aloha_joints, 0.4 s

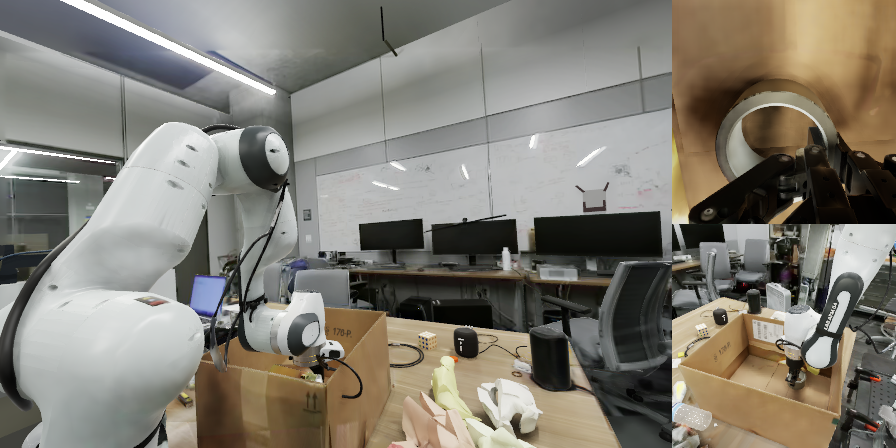R joints 14 28 -2 -141 3 169 5, 450 98 43, -1 -1 -100, -14 99 -1, 8. Camera -91 -386 538, 82 57 3, 57 -82 -6
[0.245, 0.488, -0.039, -2.464, 0.047, 2.946, 0.087, 0.10]

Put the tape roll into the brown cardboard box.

[0.234, 0.486, -0.031, -2.477, 0.047, 2.969, 0.084, 0.00]
